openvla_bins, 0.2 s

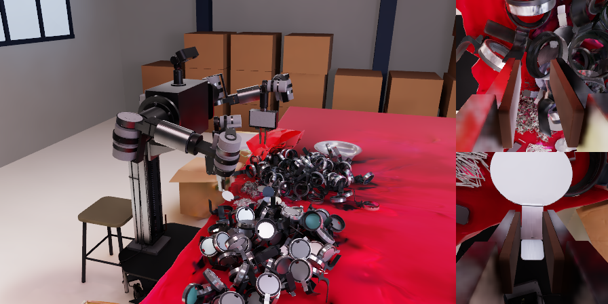R -27 157 1787, 8 97 24, -59 24 -77, 13. L 180 -54 2077, 0 94 34, 94 12 -32, 17. Camera 856, 0 -94 -34

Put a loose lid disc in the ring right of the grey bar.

124 130 114 122 151 140 26 128 128 128 128 128 128 61
